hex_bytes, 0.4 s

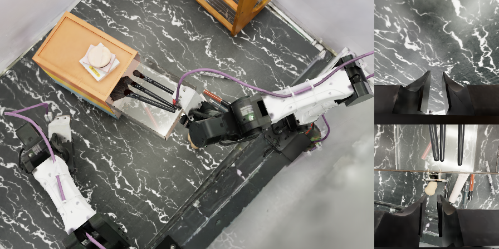R 20 1073 230, -58 74 33, 50 1 87, 20. L -336 1174 118, -1 99 15, 100 0 9, 20. Camera 1264, 0 98 20, 100 0 0

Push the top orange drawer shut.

9BA81A9CA7E58E77F7CB4800800800800800800C9F
